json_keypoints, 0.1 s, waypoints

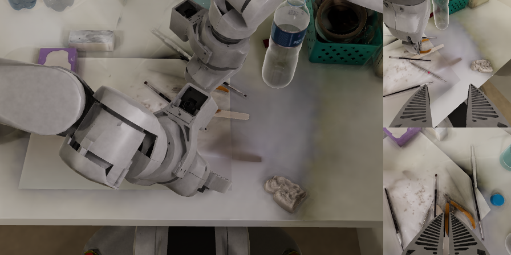R 574 -6 26, 17 18 -97, 70 -71 -1, 9. L 395 -12 82, 37 -27 -89, -59 -81 0, 93. Camera 12 -2 792, 55 1 -84, 1 -100 0
{"right": {"points": [554.1, -27.7, 142.5, 564.4, 4.5, 26.4, 584.4, -15.8, 26.1]}, "left": {"points": [350.9, 20.7, 188.9, 361.7, -57.3, 82.2, 428.5, 34.0, 82.1]}}

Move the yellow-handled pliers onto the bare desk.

{"right": {"points": [552.4, -48.4, 172.0, 567.5, -18.6, 56.3, 581.7, -32.7, 56.2]}, "left": {"points": [345.3, 24.2, 183.2, 355.8, -53.4, 76.2, 422.3, 38.0, 76.1]}}
